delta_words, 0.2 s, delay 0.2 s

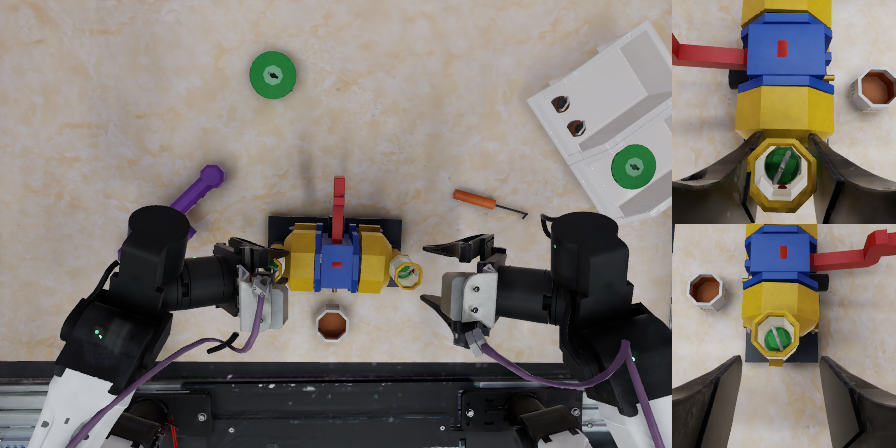R 135 606 -136, -87 50 2, 3 1 100, 61. L -56 643 -130, 86 50 -1, -1 0 -100, 35. Camera 783, 3 99 -11, 100 -3 0

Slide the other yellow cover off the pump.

R left 22 down 26 near 3 tipaway 1 cw 3 tipleft 1 open 1 L left 13 up 1 near 1 tipaway 1 ccw 1 tipleft 2 close 35
